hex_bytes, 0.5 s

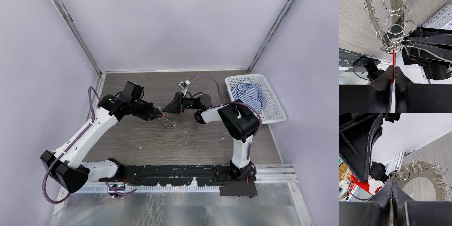R -40 644 388, -97 -22 -9, -21 65 73, 2. L -64 618 346, 47 82 34, 37 -53 77, 3. Camera 856, -2 87 49, 100 3 0

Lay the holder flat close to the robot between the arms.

7F87F8814801801812FFF7F68037FA80180A80CFFF
